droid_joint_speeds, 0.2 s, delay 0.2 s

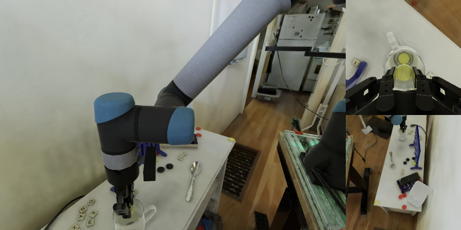R joints -163 -54 104 -140 -90 172, 537 307 119, 0 1 -100, -42 91 1, 29. Camera 323 548 525, 32 -85 -42, -93 -36 1

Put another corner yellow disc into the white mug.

[0.00, 0.00, 0.00, 0.00, 0.00, 0.00, 1.00]
